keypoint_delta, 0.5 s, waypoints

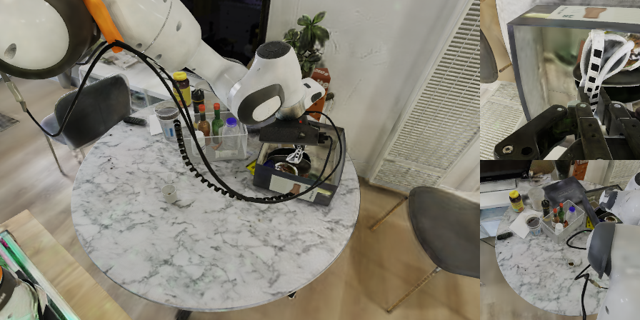R 195 526 604, 36 91 19, -89 27 38, 14. Camera 735, 2 70 71, 100 -3 0

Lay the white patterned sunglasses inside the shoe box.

R602547516495501504520494495
